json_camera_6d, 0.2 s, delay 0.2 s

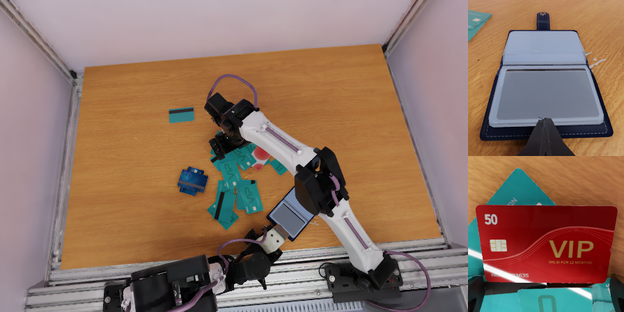R -3 -34 917, -6 25 97, 86 -48 17, 92. L 127 213 823, 66 -45 60, 70 66 -27, 0. Camera 864, -2 -34 -94
{"right": {"position": [-0.003, -0.034, 0.917], "rotation": [-0.503, -0.844, 0.187, 0.862, -0.476, 0.173], "gripper": 0.092}, "left": {"position": [0.127, 0.213, 0.823], "rotation": [0.282, -0.597, -0.751, 0.699, 0.664, -0.266], "gripper": 0.000}}

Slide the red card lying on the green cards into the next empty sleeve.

{"right": {"position": [-0.002, -0.033, 0.921], "rotation": [-0.500, -0.846, 0.187, 0.865, -0.474, 0.166], "gripper": 0.083}, "left": {"position": [0.125, 0.217, 0.834], "rotation": [0.314, -0.607, -0.731, 0.694, 0.671, -0.259], "gripper": 0.000}}
